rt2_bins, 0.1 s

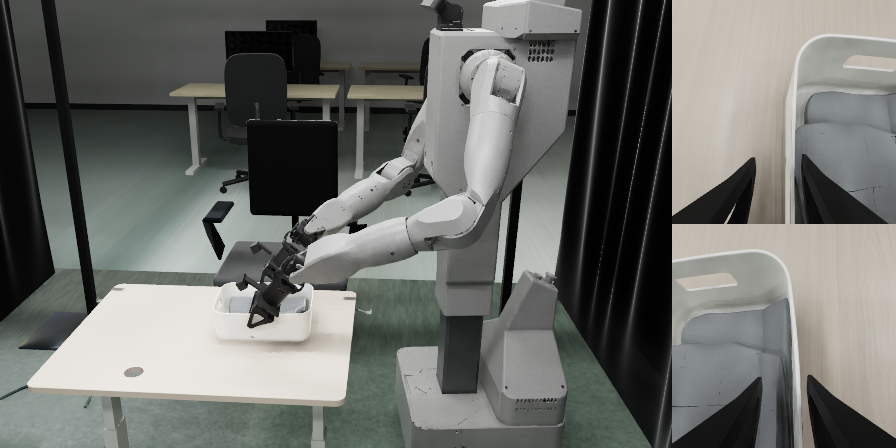R 654 163 82, 63 10 -77, -6 -98 -17, 36. L 667 364 81, 61 -15 -78, -5 -99 15, 36. Base. Camera 489 1932 930, -3 -94 -34, -100 3 0

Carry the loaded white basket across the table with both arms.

0 128 127 128 128 128 128 255 128 127 128 129 128 126 255 128 128 128
